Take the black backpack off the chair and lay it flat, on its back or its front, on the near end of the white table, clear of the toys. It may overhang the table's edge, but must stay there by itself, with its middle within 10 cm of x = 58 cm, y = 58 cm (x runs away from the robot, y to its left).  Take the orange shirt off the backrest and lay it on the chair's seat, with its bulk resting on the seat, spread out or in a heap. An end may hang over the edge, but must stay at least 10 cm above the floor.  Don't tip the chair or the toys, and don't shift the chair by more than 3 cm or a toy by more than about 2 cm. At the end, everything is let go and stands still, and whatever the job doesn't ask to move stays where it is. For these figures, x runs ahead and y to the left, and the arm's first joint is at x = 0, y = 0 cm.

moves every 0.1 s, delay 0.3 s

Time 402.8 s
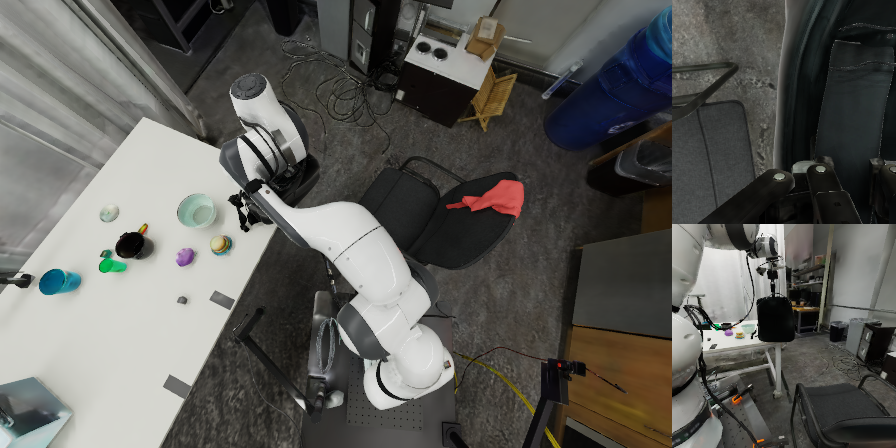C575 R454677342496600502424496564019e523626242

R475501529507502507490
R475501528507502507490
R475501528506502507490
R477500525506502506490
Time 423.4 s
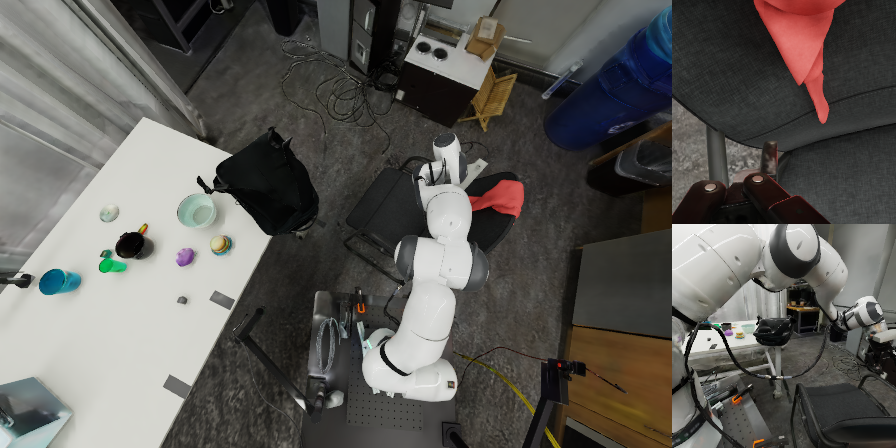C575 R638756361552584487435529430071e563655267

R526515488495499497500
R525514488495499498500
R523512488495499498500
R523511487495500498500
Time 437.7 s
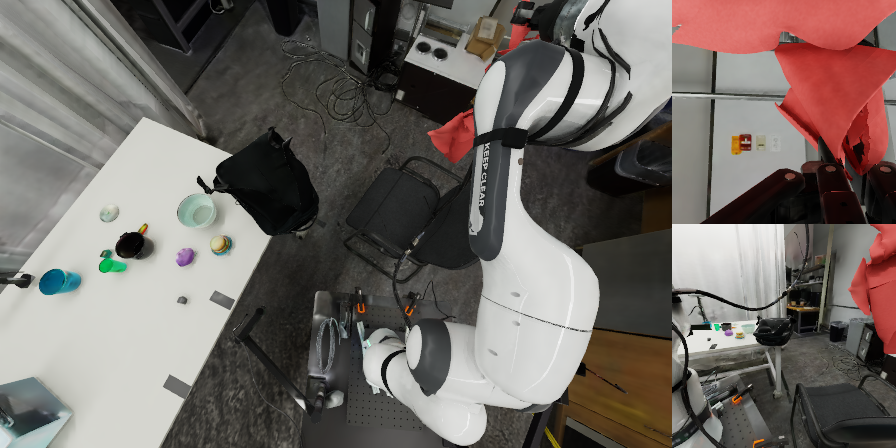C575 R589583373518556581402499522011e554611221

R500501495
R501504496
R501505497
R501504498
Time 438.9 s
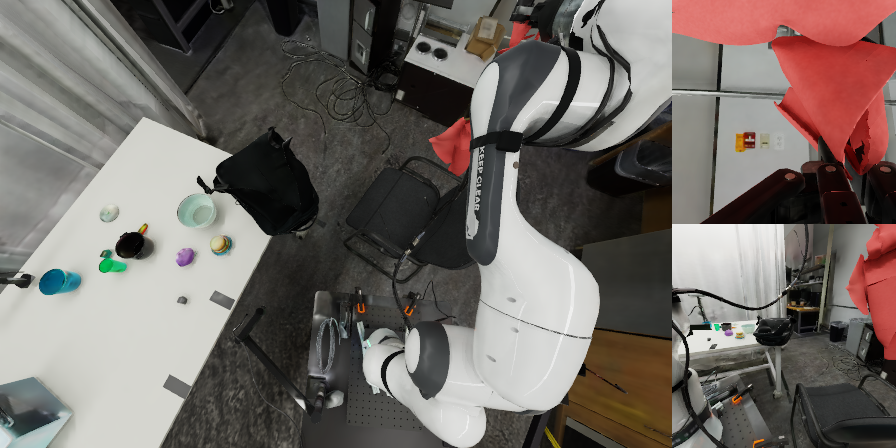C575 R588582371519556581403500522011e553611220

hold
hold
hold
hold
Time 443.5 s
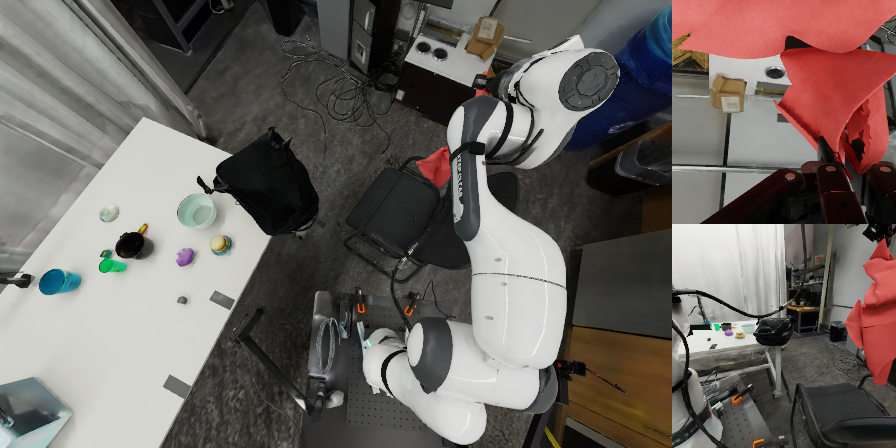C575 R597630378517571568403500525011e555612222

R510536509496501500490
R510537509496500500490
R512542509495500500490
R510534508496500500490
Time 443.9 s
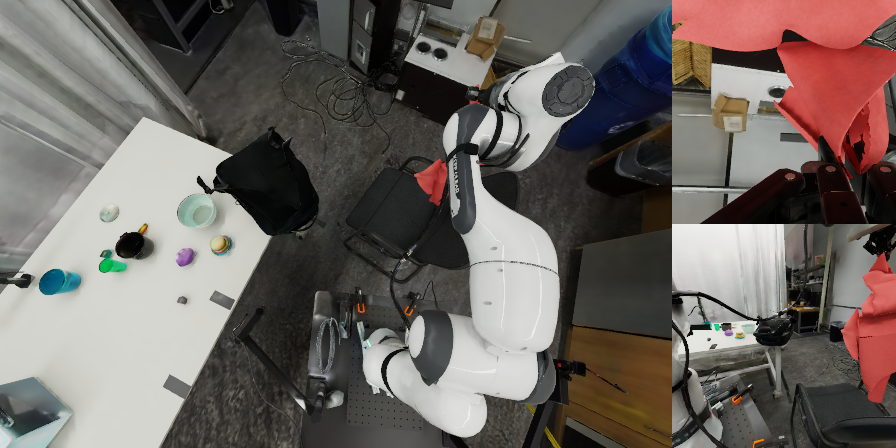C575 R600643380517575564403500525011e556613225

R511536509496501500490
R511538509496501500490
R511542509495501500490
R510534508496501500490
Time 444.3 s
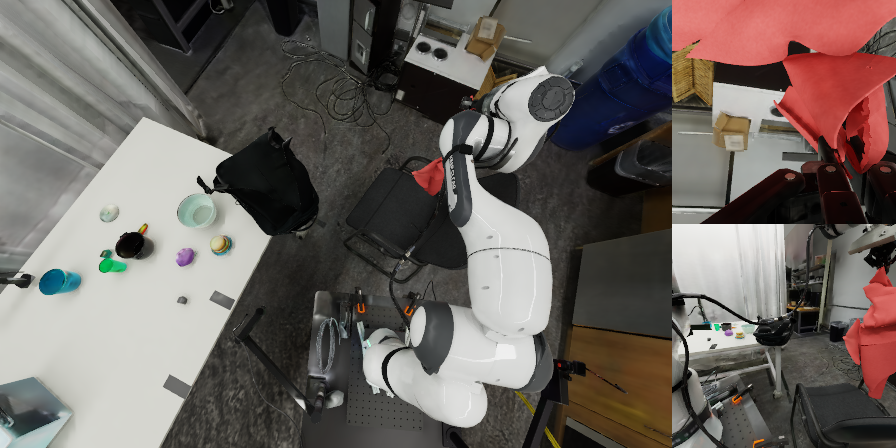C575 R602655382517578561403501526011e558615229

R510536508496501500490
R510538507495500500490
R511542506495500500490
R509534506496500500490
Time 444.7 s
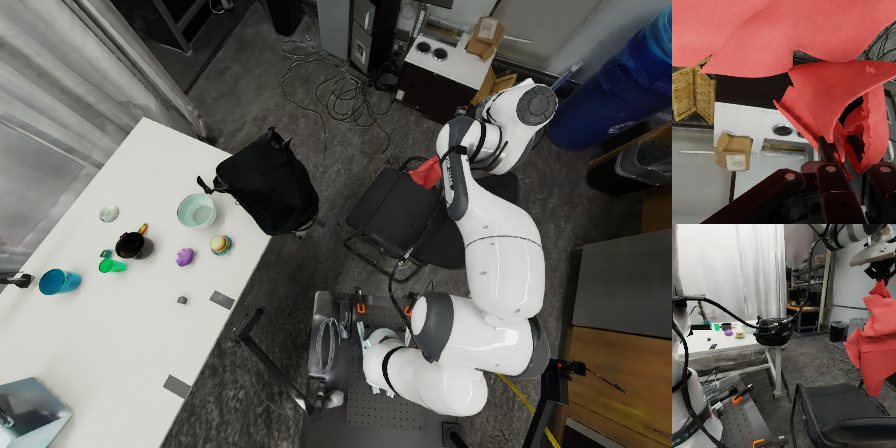C575 R604667383516581557404500526011e559617233

R509536506496501500490
R508538505495501500490
R508543504495501500490
R507535504496500500490
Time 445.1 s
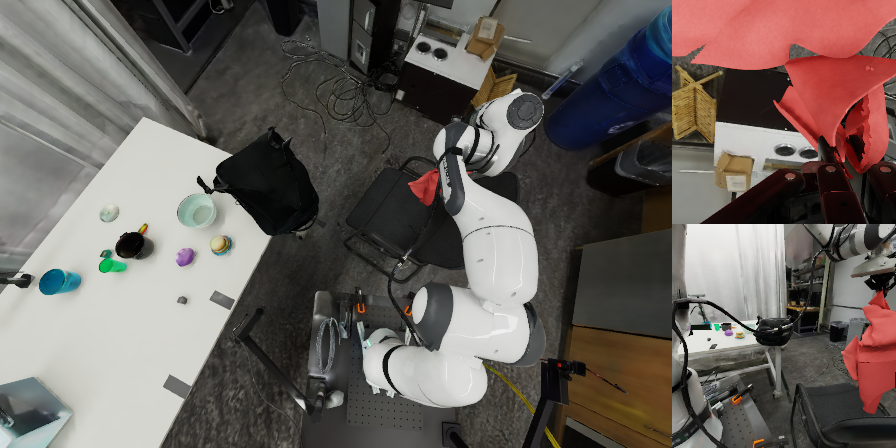C575 R606679384515584553404501526011e561620237

R507537504496500500490
R506538503495500500490
R506543502494500500490
R505536501495500500490
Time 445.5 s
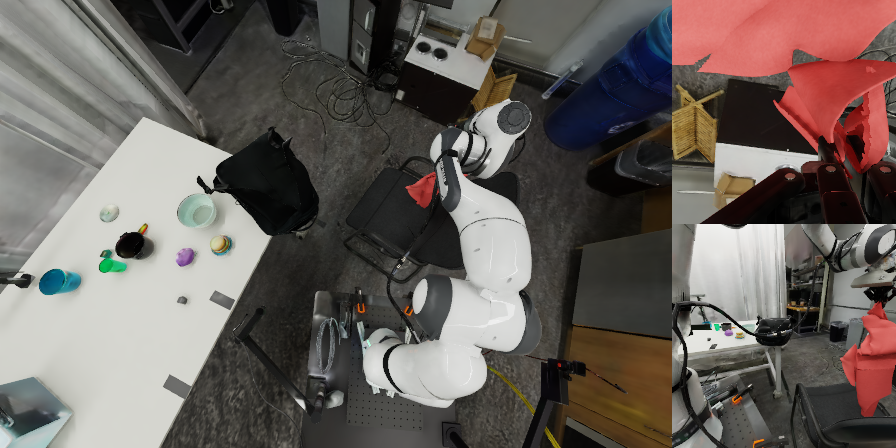C575 R607691384514586549404501526011e562623240

R504540501495500500490
R504541500495500500490
R504545499494500501490
R504536499495500500490
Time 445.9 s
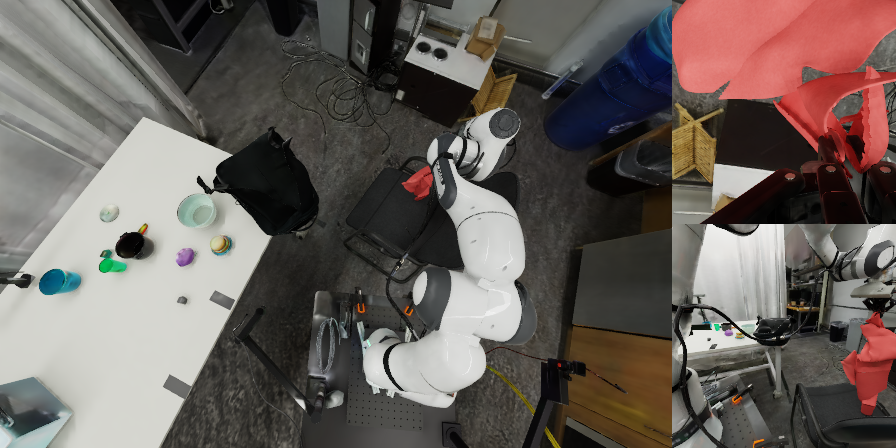C575 R608701384513588545404501526011e563625244

R503538499495500500490
R503539498495500501490
R502544497495500501490
R502537498496500500490
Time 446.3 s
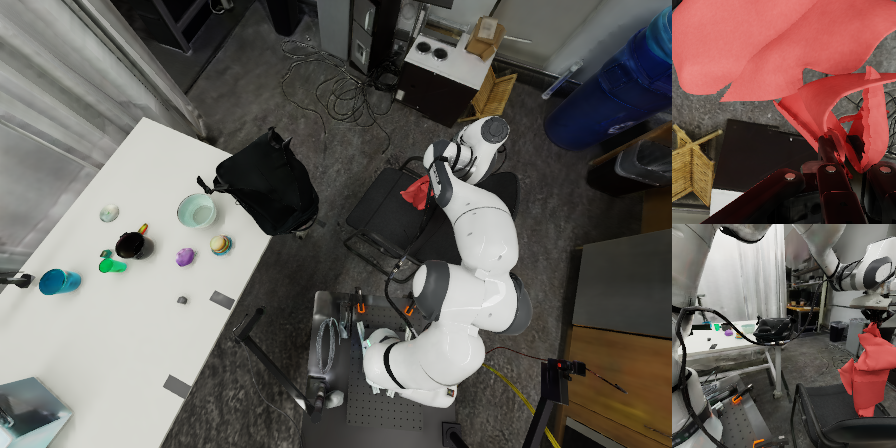C575 R608713383512591540403501526011e564629247

R501539497495500501490
R501540496495500501490
R501545495494500501490
R501538496495500501490
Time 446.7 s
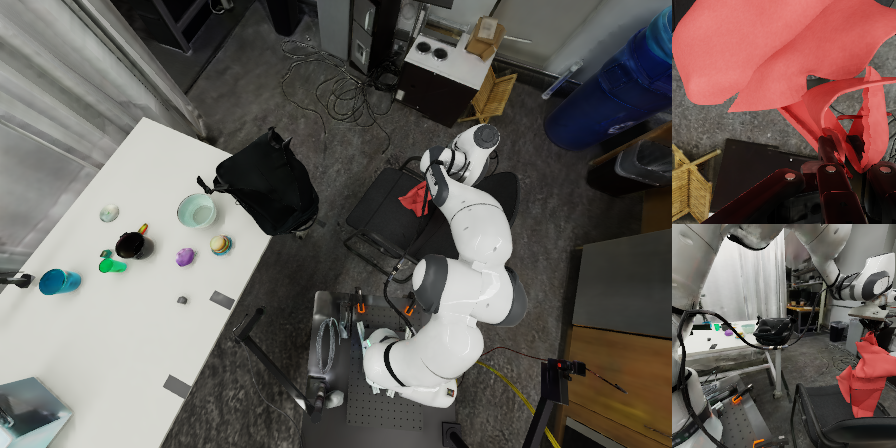C575 R608726382511593535403501526011e566633251

R500541495495500501490
R499543494495501501490
R499547493494501501490
R499538495495501501490e509516510
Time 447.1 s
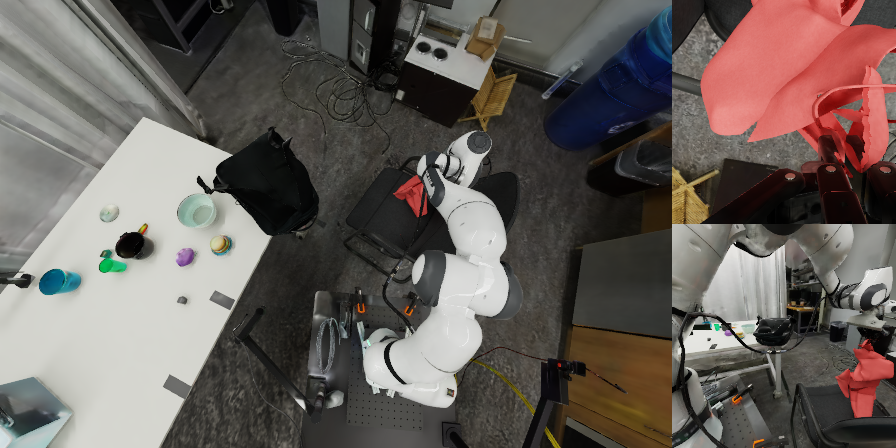C575 R608738379509595531403501526011e567637254

R499539494495500501490e509517510
R499540493495500501490
R499544492494501501490
R499537494496501501490
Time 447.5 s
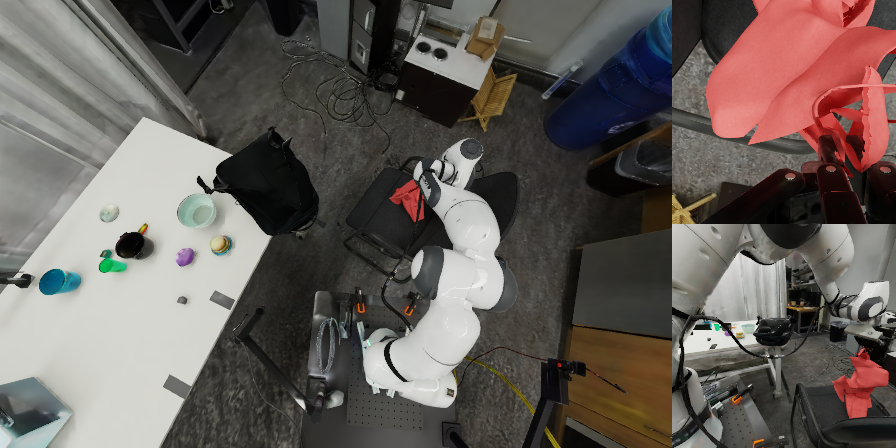C575 R607749377508596526403501525011e568640256

R498540493495501502490
R498542492495501502490
R497547491494501502490
R498539494495501501490
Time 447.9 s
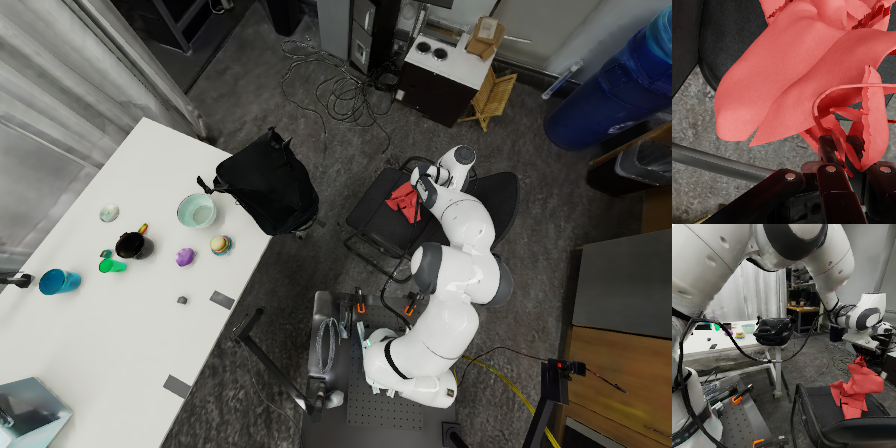C575 R606760374507597522403501525011e569644259

R498540494495501501490
R498542494495501502490
R498546494495501502490
R498540496496501502490
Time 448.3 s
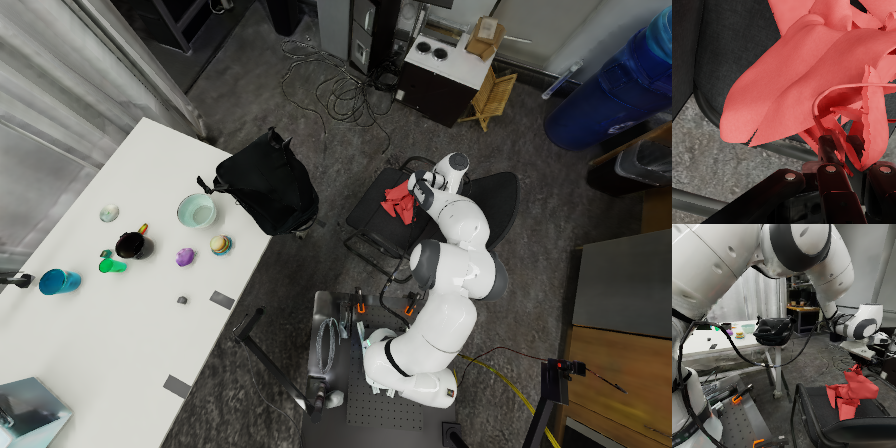C575 R605772369505599516403501525011e570650262

R498542497496501501490
R496545496495501502490
R496549494494501502490
R497540497495501502490
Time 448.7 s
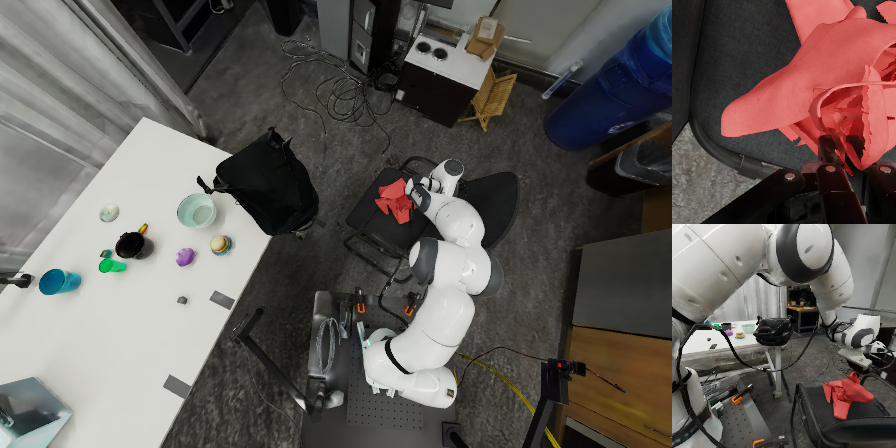C575 R605782366504599513403501525011e571654264

R497542497496501501490
R498543496496500501490
R498547494496500501490
R500550492496500501490
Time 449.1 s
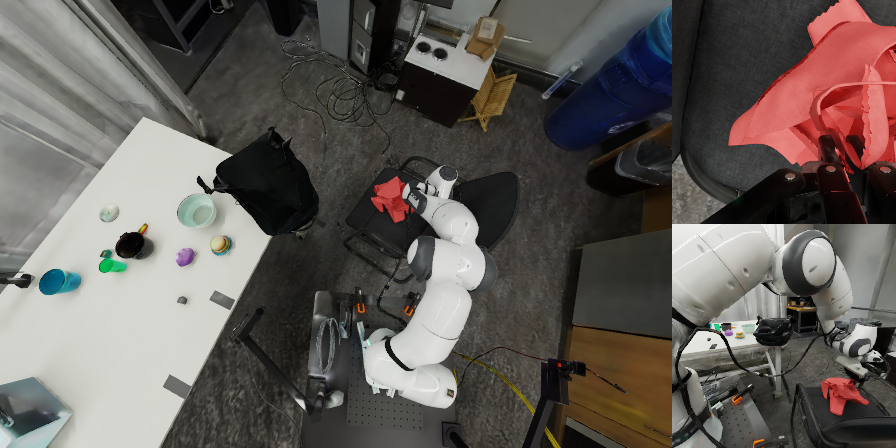C575 R604794362502600508403500525011e572661266

R501552491496501501490
R502550491497501501490
R504549491
R504547491498500501490
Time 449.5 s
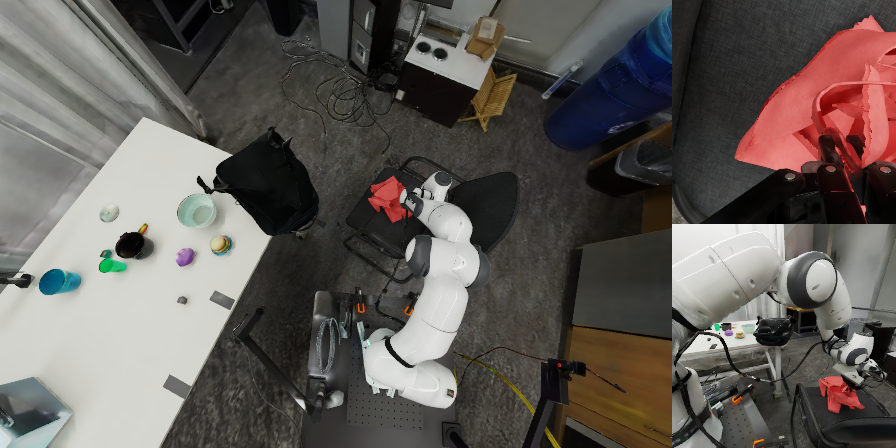C575 R603808357501600504403500525011e573669268

R504544491
R504532496
R504528498
R503524498
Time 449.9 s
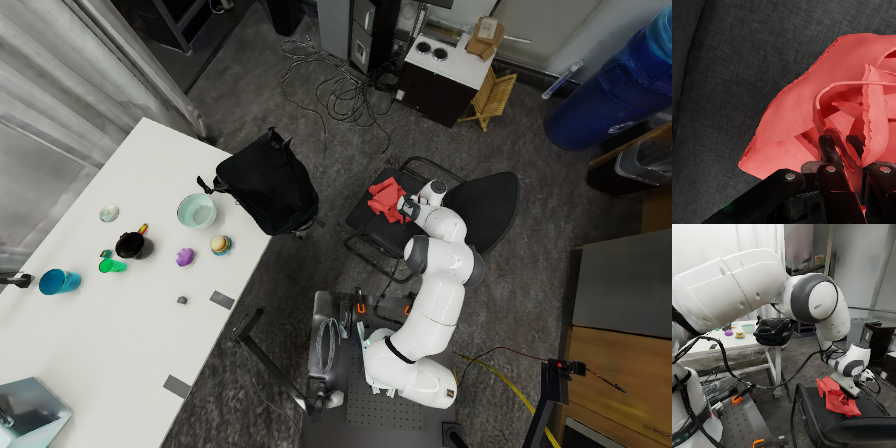C575 R603820353500600502403500526011e574675270

R502522498
R502521498499500500490
R502520499
R502518500
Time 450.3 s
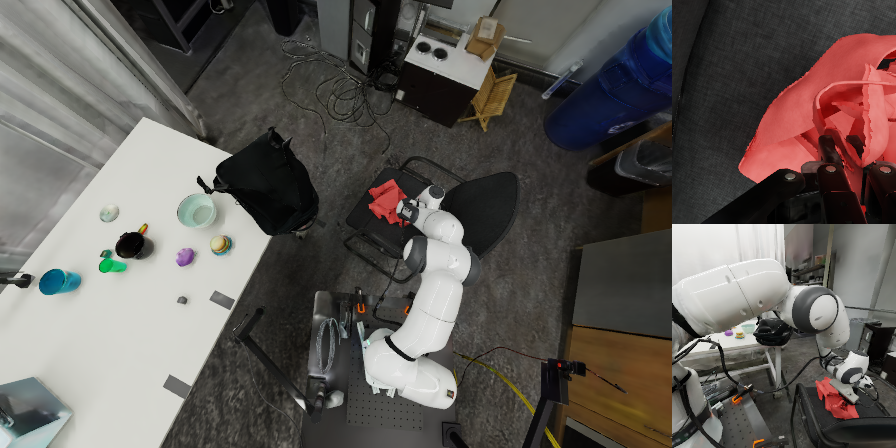C575 R604826351500600502403500526011e575681270

R502518499
R502519497
R502520496
R501520495
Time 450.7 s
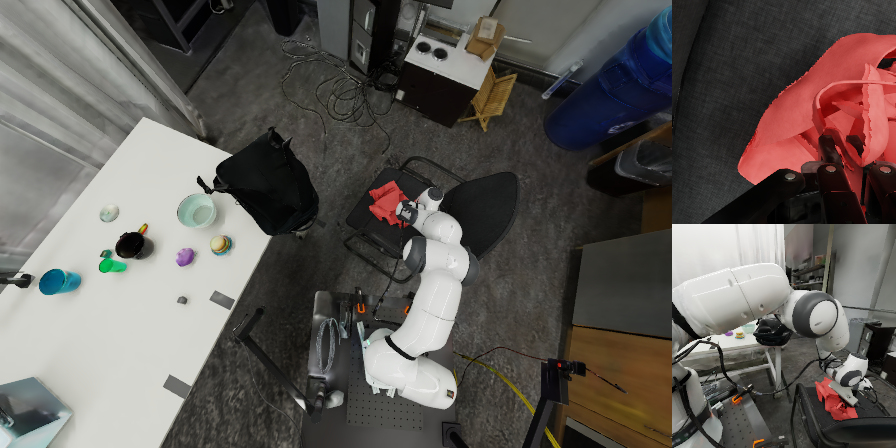C575 R604829351500600502403500525011e575683270

R501518495
R501516495
R502515495
R502514495
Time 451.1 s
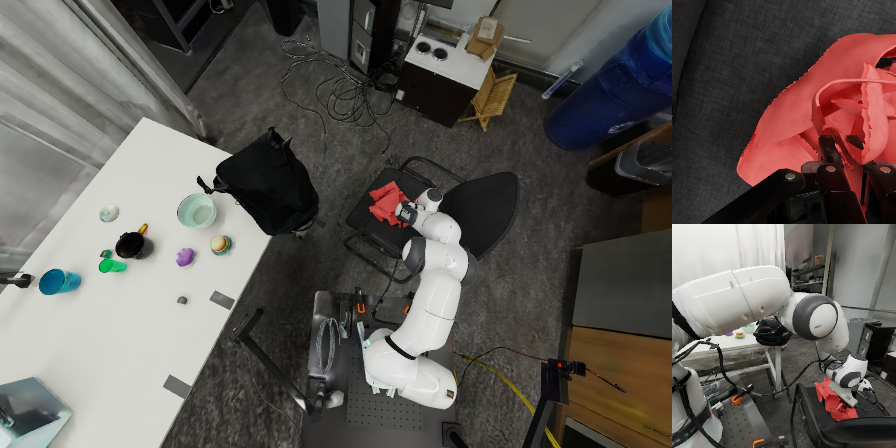C575 R604830351501600502403500525011e575684270

R501512496
R500506500
R499504500
R498503500
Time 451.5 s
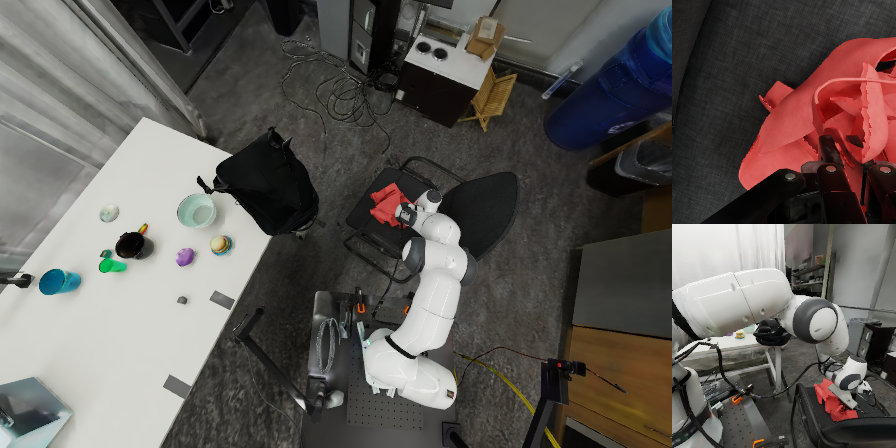C575 R604833349501600502403500524011e576686270

R498503500
R498503499
R498503499
R498503499
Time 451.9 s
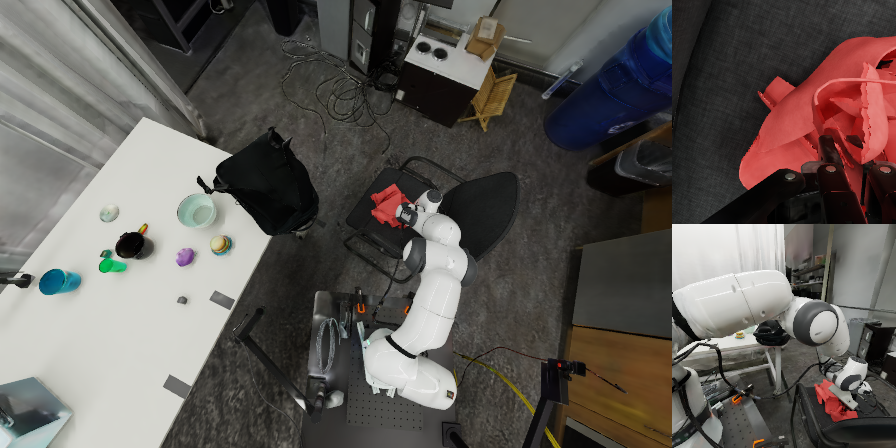C575 R605833350501600501403500525011e576687270

R498503498
R497503498
R497502498
R497502498
R497502498499500501540
R497502498499500501540
R497502498499500501540
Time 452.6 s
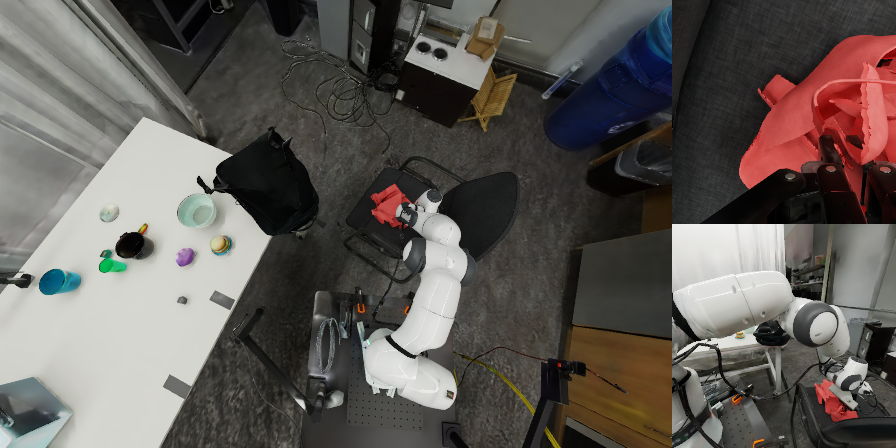C575 R605833350501600501403500525011e576687270

R497501498499500501540
R498498500499500501532
R499495502500500500522
R501493504500500500513
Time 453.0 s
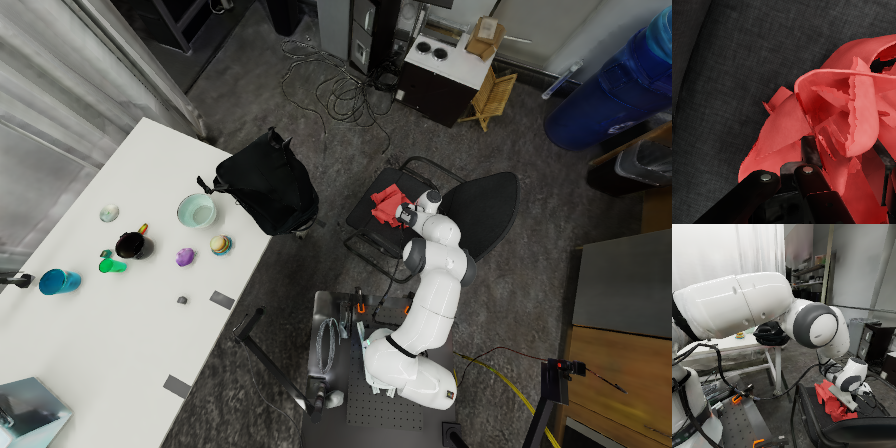C575 R604835348500600500403500525045e577688270

R502493504
R502493503
R501495501
R500496500
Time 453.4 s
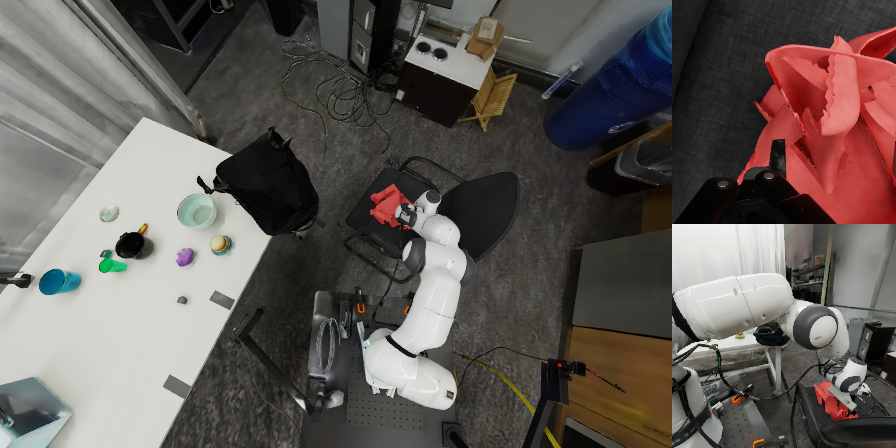C575 R604835349500600500403500525063e577689270

R500497498
R500497498
R500497498
R500498498
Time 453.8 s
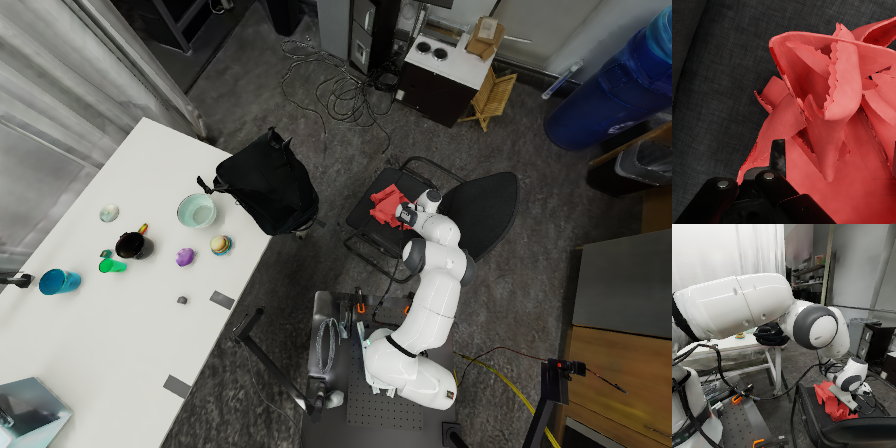C575 R604834350500600500403500525063e577688270

R499480498500500500460
R499463498500500500460
R499448496500500500472
R498438494499500500482
R495435490499501500509
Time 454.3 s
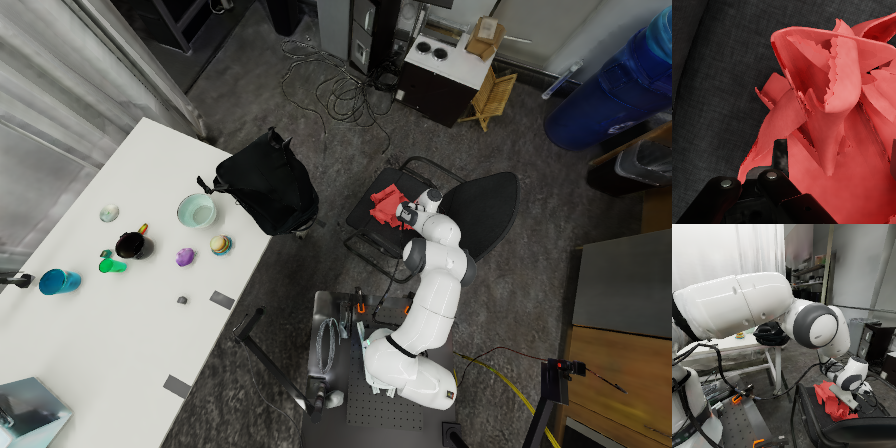C575 R605831351500600501403500525050e576685270

R492435488499501501516
R486437485499500501529
R481438484499500501519
R474439484499500501514
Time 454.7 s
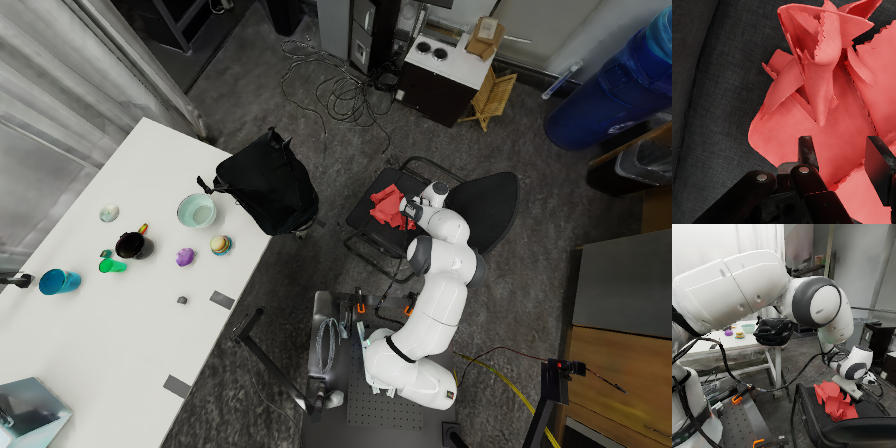C575 R605811352500600501403500525046e576670267

R470440483499501500508
R463440483
R459440483
R454440482
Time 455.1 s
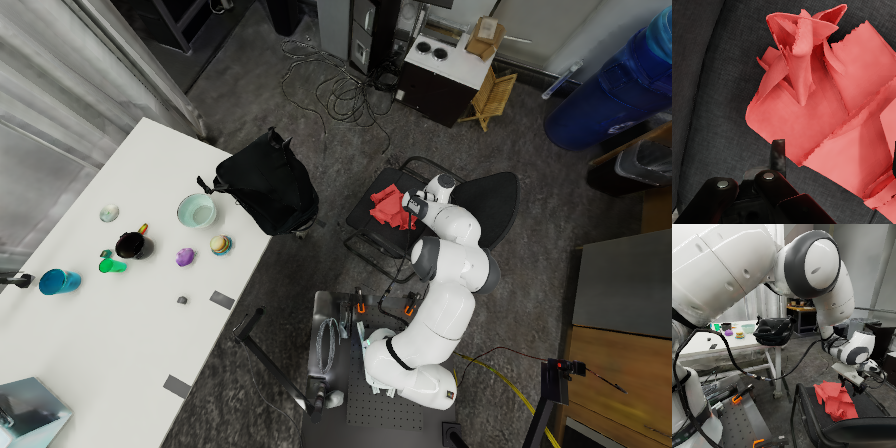C575 R601796351499600501403499525063e573656264

R453440482
R453440481
R454441482
R455441482
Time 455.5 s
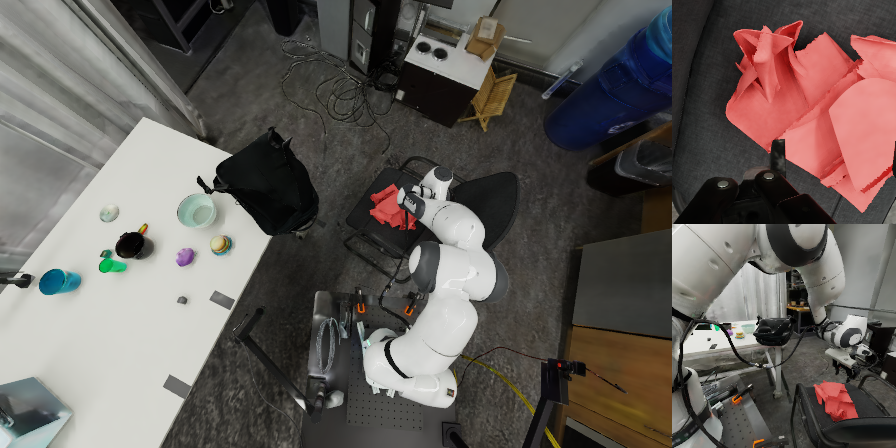C575 R588778350500600500403500525063e566642258

R455441483
R468459486
R482476489
R494492492
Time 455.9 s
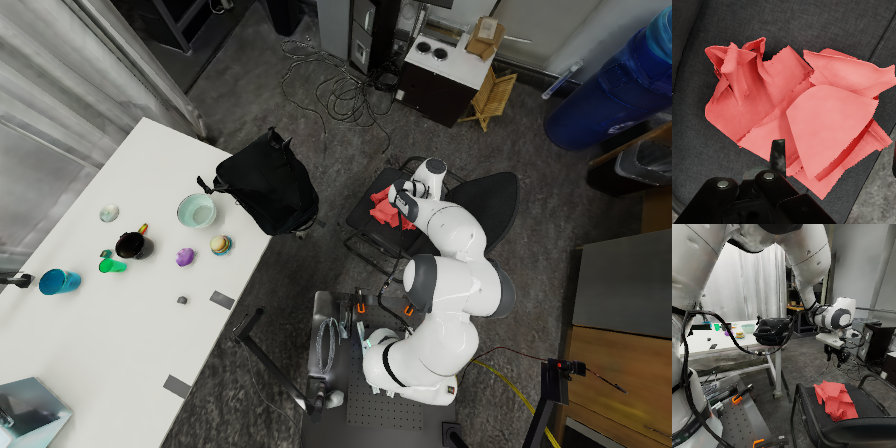C575 R573759347500600500403500525063e559630249

R500502494
R500504497
R501503499
hold
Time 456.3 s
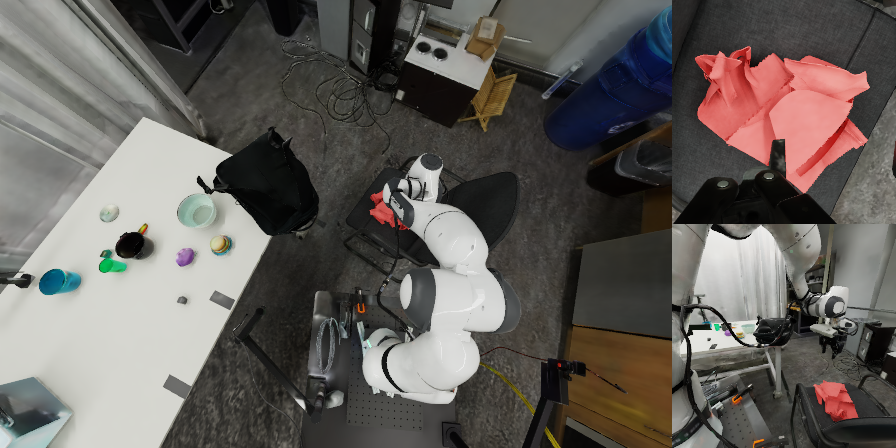C575 R570754344500600499403500525063e557625245

R501500502
R500500503
R499500503
R499500502
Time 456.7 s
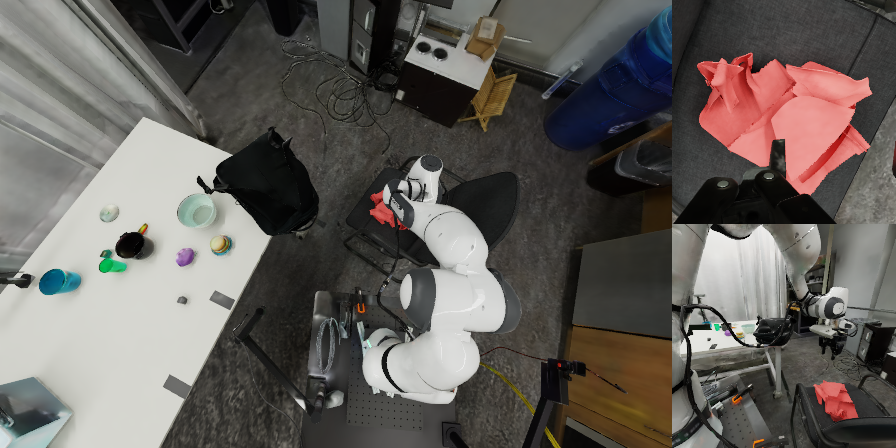C575 R570755344500600499403500526063e557625245

hold
hold
hold
hold
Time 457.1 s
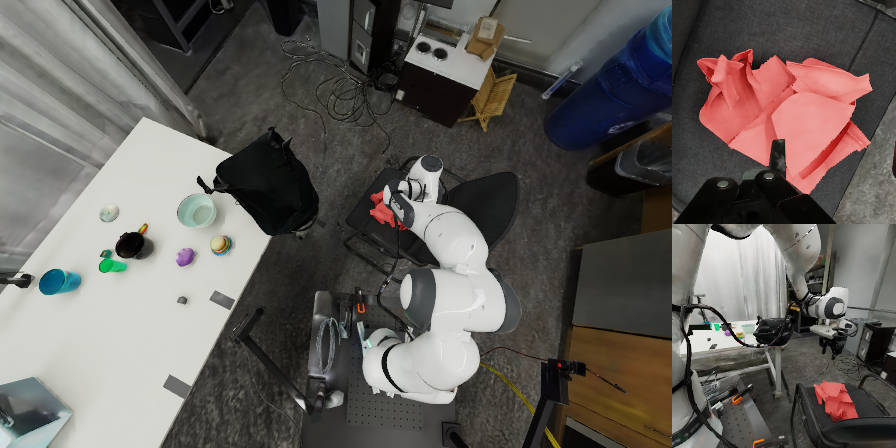C575 R571755344500600500403500526063e557625245

hold
hold
hold
hold
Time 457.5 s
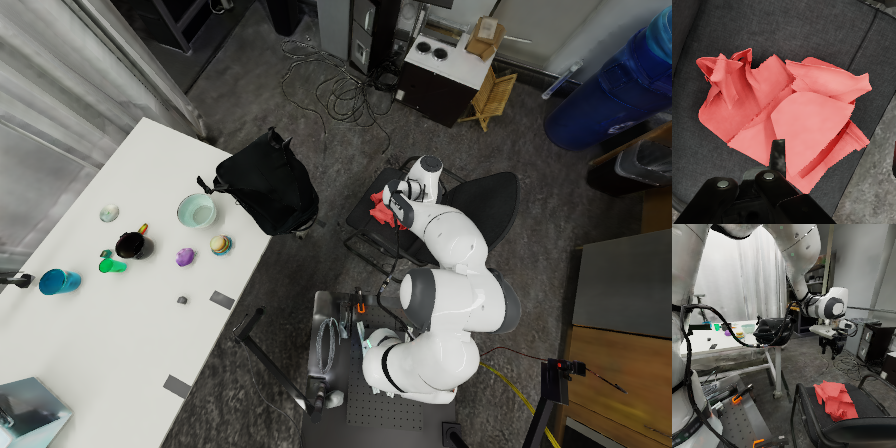C575 R570755344500600500403500526063e557625245

hold
hold
hold
hold
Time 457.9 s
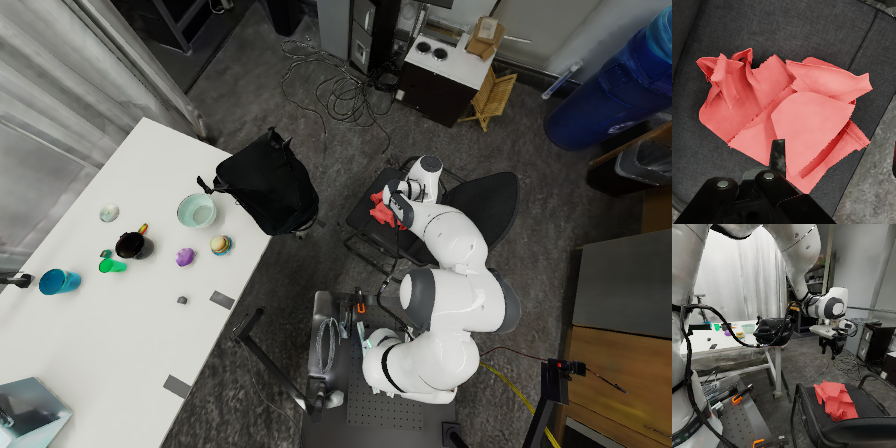C575 R570755344500600500403500526063e557625245

hold
hold
hold
hold
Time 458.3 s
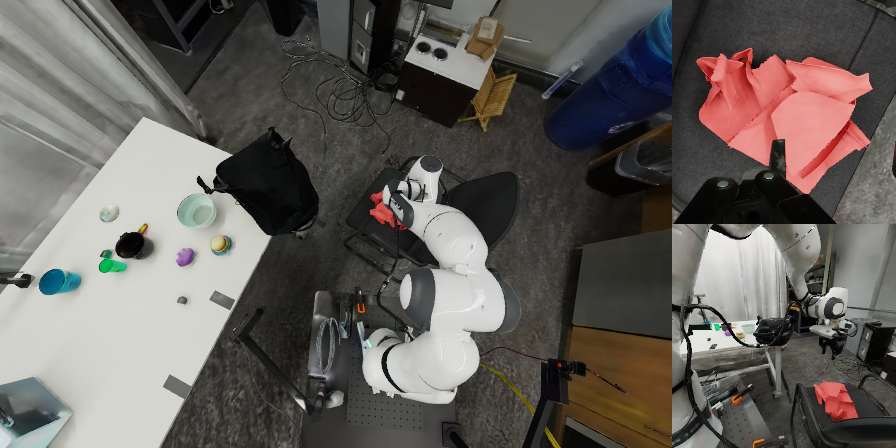C575 R570755344500600500403500526063e557625245

done
